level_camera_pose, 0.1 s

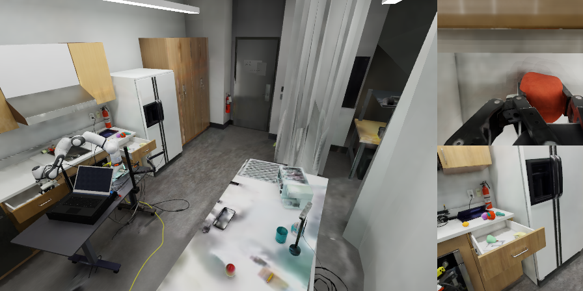R -1770 1480 1641, 1 100 0, -43 0 -90, 39. Camera 1543, 0 48 88, 100 0 0
R058870660501600500457500410039

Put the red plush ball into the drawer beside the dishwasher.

R058870660501600500457500410079
